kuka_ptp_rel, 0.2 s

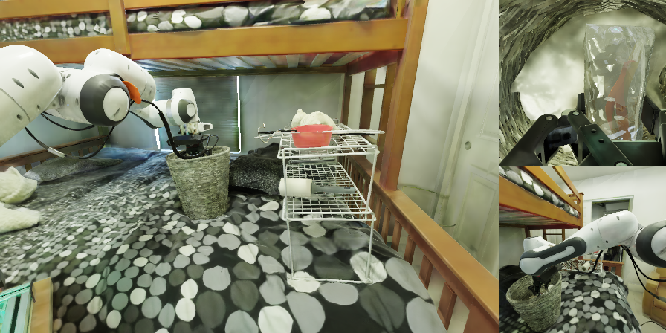R joints 31 56 11 -56 -18 115 5, 655 462 176, 12 -5 -99, -62 78 -12, 55. Camera 226 -487 511, 57 77 -30, 80 -60 -1

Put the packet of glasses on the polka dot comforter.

PTP_REL {A1 -4.38, A2 -7.93, A3 2.80, A4 -10.18, A5 3.45, A6 8.33, A7 -2.26}
GRIP(15.3)
